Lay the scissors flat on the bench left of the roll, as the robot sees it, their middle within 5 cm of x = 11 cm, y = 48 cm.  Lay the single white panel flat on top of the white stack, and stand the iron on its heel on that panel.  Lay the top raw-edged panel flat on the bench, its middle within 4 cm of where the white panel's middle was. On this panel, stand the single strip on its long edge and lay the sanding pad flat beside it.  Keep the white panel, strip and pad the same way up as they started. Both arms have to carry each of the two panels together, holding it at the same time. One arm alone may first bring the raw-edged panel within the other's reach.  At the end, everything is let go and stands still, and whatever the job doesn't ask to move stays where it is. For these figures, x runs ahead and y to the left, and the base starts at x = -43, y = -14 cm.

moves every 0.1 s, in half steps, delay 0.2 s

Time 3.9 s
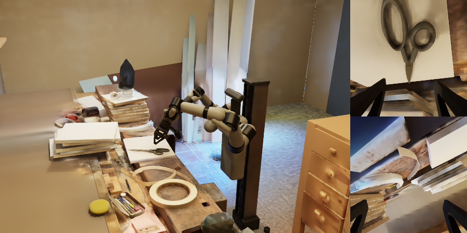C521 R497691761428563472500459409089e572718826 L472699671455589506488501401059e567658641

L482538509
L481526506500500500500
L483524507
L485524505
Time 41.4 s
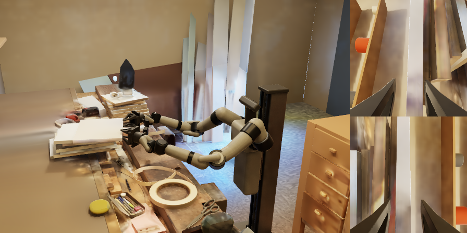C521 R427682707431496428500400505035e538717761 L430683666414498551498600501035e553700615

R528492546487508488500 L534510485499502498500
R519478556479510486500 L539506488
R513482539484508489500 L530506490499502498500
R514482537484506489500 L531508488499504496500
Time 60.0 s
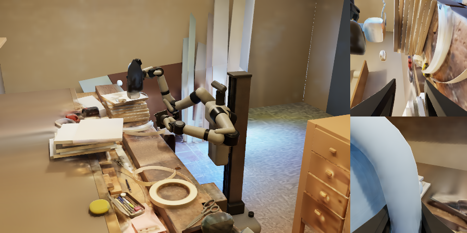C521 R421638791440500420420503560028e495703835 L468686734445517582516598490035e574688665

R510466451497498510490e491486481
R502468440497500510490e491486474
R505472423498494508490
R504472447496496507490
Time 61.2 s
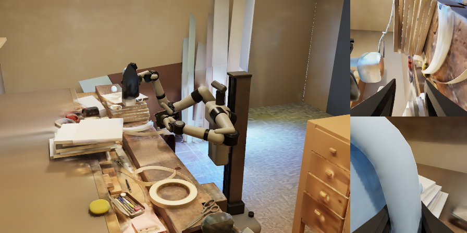C521 R415638756439501421421502561028e491700816 L468686734445517582516598490035e574688665

R493462452495504509490
R482460445495508511490
R479466428495508509490
R492468448494504507490
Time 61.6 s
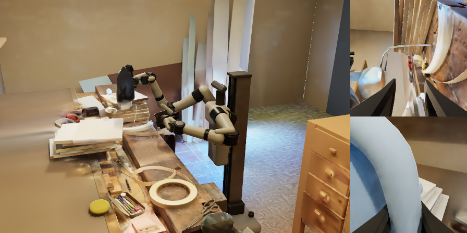C521 R410639745435501424424501565028e490698809 L468686734445517582516598490035e574688665

R493462450493504509490
R485456442495508511490
R483464427497508510490
R497464445496502507490
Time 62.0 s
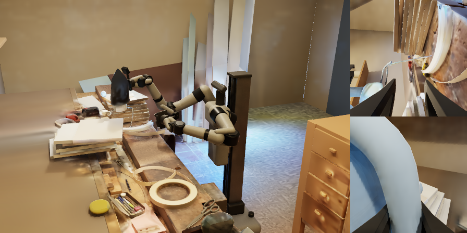C521 R404640734431502427427502569028e490694801 L468686734445517582516598490035e574688665

R498456448493504509490
R488454440495508511490
R486460423495508511490
R499460444495502509490
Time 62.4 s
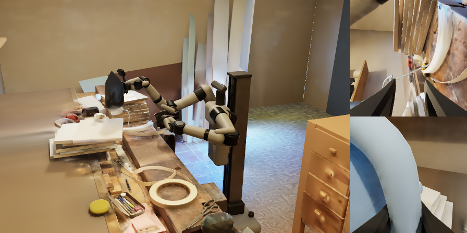C521 R399641724428502431431502572028e492689793 L468686734445517582516598490035e574688665

R503460445495502509490
R495460445495506511490
R494468440495506511490
R507462462495502509490
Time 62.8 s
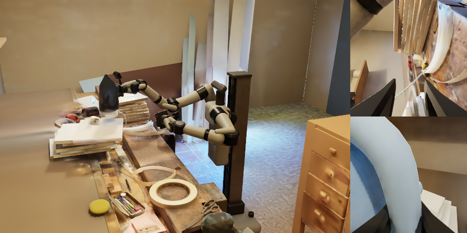C521 R395643713425503434434501575028e494682786 L468686734445517582516598490035e574688665

R512466479495500511490
R510478486495500511490
R506488487495500509490
R506488485496500507490
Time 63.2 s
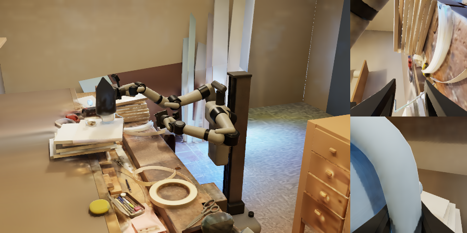C521 R394645708424501435435501576028e496678781 L468686734445517582516598490035e574688665

R508490486496500507490
R508494486498500506490
R507498490
R507502491
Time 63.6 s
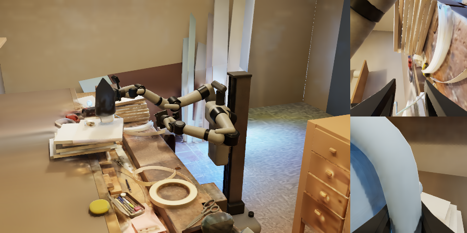C521 R394646707424499435435501576028e496680781 L468686734445517582516598490035e574688665

R507508491
R504512493
R504508495
R501506496
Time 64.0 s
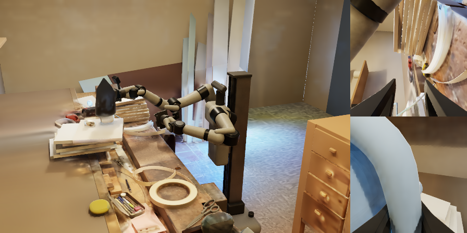C521 R394646707424498435435500576028e496682781 L468686734445517582516598490035e574688665

R499506498
R499506498
R499506498
R499506498
R499506498
R498504499
R498504499
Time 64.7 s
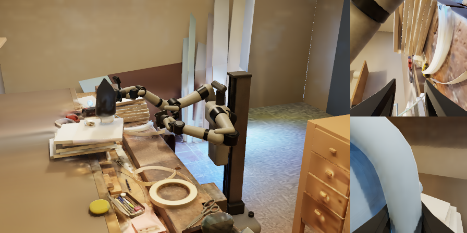C521 R395646707424497435435500576028e496683782 L468686735445517582516598490035e574688665

R498504499
R498504499
hold
hold
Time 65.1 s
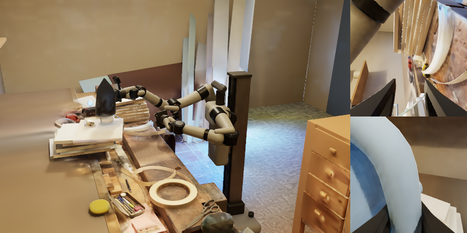C521 R395646707424497435435500576028e496683782 L468686735445517582516598490035e574688665

R500502500500500500523
R500502500500500500523
R500502500500500500520
hold
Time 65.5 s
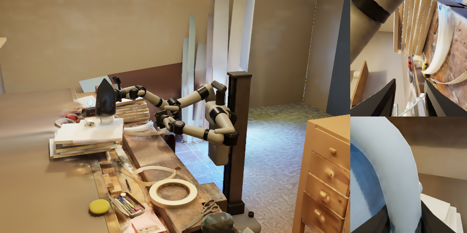C521 R394646707424497435435500576046e496683782 L468686735445517582516598490035e574688665

R502496501
R502496501
hold
R522496519 L493498509501498496500
R542496537 L487494517502492494500
R540498557505504504500 L484492527502490494500
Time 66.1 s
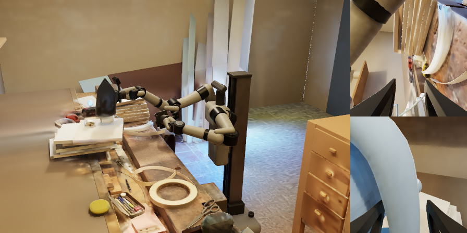C521 R397646707424497435435499576049e495686783 L468686735445517582516598491035e573689665

R528506570513508506500 L486488529501490496500
R520502553512506508500 L489494524501492496500
R513490549520508512500 L492494521501494498500
R510486553529512516500e492498537 L488496520501494498500
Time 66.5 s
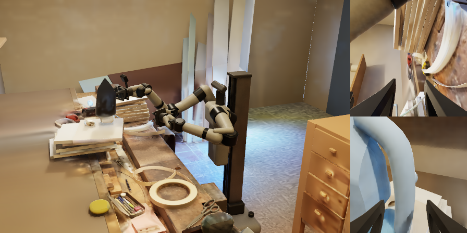C521 R405644717422497437437492578049e493695791 L465684740440518578520598493035e572689666

R504474559532514519500e491486541 L490496520501494498500
R504468551532512519500 L493496519e491490504
R503472549534510518500 L493496519499496498500e491486504
R501470554534510518500 L489490516500492500500
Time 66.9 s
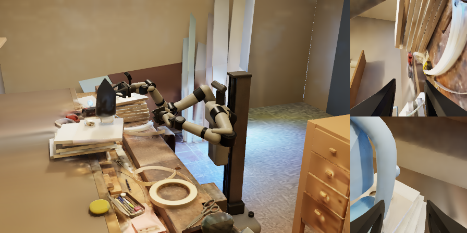C521 R406642727417502444446470579049e491693799 L464684744438518576522597495035e570690666

R503470557536510518500 L489490516502492501500
R505472557537510517500 L494494523
R504472559537510517500 L490492522502494501500
R504472561537510517500 L490492522500494500500e486486506
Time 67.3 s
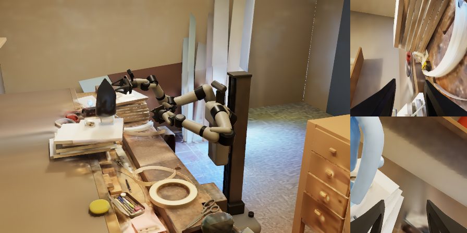C521 R407638737413505450456445571049e491685811 L461683747435518573523597497035e568688667

R505474564537510515500 L493494525500494500500e486482506
R507474564537508515500 L490486522499492502500
R508474569537508515500 L489488524501494502500
R510476569538506513500 L493492531501496502500
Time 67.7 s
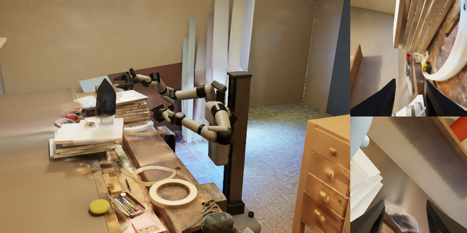C521 R408634748410509458467424556049e494675823 L459683751431519570525597498035e565688668

R511476572538506513500 L492494529502494501500e479492509
R512476574538506513500 L493492531502494501500e478484511
R514482577538504513500 L491486533501494504500
R515486579539504511500 L490486535501494504500
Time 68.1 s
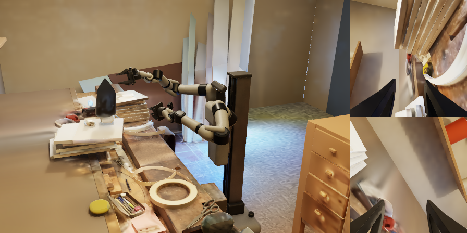C521 R409631761408511464475409534049e501666836 L458683757429519568526597501035e561688669

R510490553523504506500 L495494524
R513492551521502506500e530492542 L497492526501496502500e483484510
R519498557529498506500e541492553 L493494531499494502500e475480514
R512500561524500505500 L494488528
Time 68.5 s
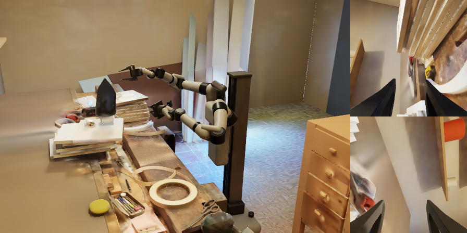C521 R412629771406512467482403515049e509661847 L457682763426517565525597502035e556688671

R507502571521502506500 L491488524501494504500
R517508565525498507500 L489500530501492502500
R519508574526500505500 L494496538501496504500e470486519
R518510578523500506500 L495490540500496506500e469478520
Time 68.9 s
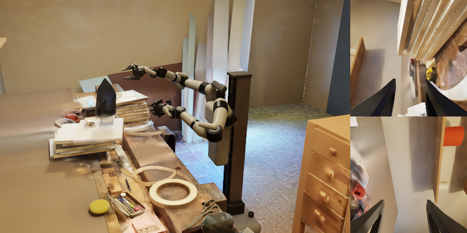C521 R415630783407513467487401498049e518659855 L456682769424517563524597503035e551686674

R521514572521496506500 L492490537500494506500
R523518575519496505500 L494492542501496504500
R515510556511500505500 L495496526
R517514550509498505500 L495496526501496504500
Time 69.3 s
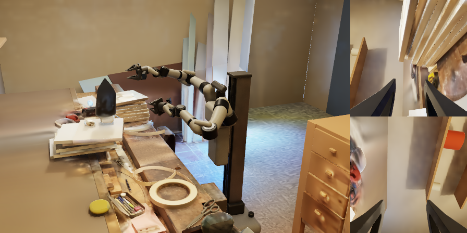C521 R419634797407515467491402482049e530656863 L456681777422515561521598504035e545684678

R523524550511492505500 L493498531501494504500e473484524
R524532571513494504500 L496498543501496504500e467482530
R516522554508498502500 L496490528
R516524548504496501500 L496496528498498506500
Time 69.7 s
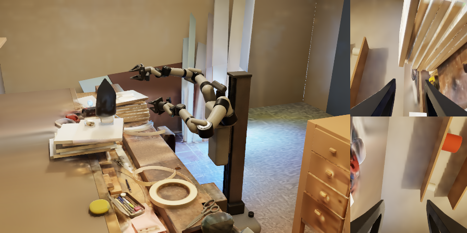C521 R423637807408513464497404474049e541653867 L455681783420513559519598504035e540684682

R523532552503490503500 L495502532498496506500
R524540569503492503500 L498500543500498506500
R513520556 L498494531
R516522548501498502500 L498498529499498504500
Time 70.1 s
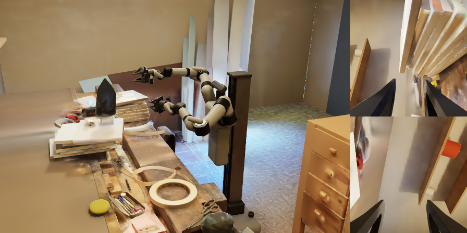C521 R427644817410512458500404471049e551650868 L455681791420511558516599504035e534683688

R524532548499490504500 L496500530498496506500e477488529
R523546567498492501500 L501500542498498506500
R513526551e517484490 L500496529
R517526542498494499500e513486491 L500498529501498504500
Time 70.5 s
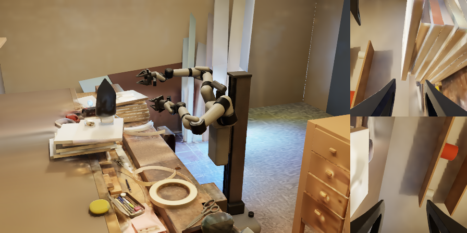C521 R431651824413510452504404474049e556648867 L455682797418509557513599503035e530683693

R526540542496486499500 L498502531500496506500
R525552559494488498500 L501504540498498508500
R515532544 L500496529498500506500
R517530536494494498500 L499496527498500506500
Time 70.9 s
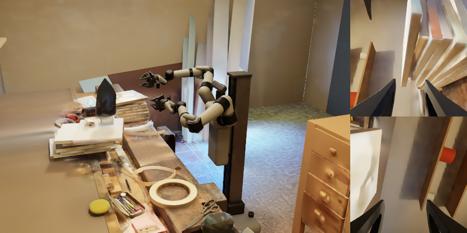C521 R436658833417508444506403477049e558647866 L456682803418507556511599503035e526682698

R524540540490486499500 L498500531498498506500
R526556555490488497500 L501502540498498508500
R515538535495492496500 L504498530500500506500
R515524519492488500500 L503498526500498506500
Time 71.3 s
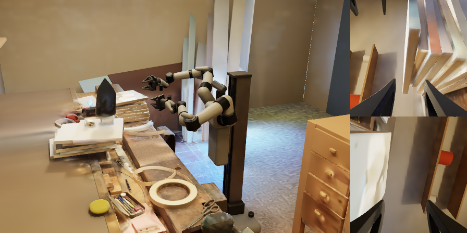C521 R441670843421507438504401484049e557650867 L456683811418505556507600502035e523683704

R521522520487484501500 L499502527498498506500
R523536523490482499500 L502504532498500506500
R513510504492482506500 L503506528
R512510503492486508500 L500516521498498501500
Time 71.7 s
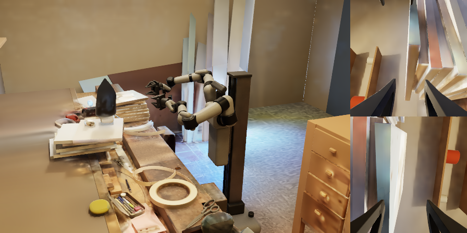C521 R445677849427506432500400491049e556658868 L457681816417501556503600502035e521684709

R510532515493492502500 L498516514
R508528515494492500500 L499516512498498501500
R506522510494494500500 L497518510
R502520507496496499500 L496516507
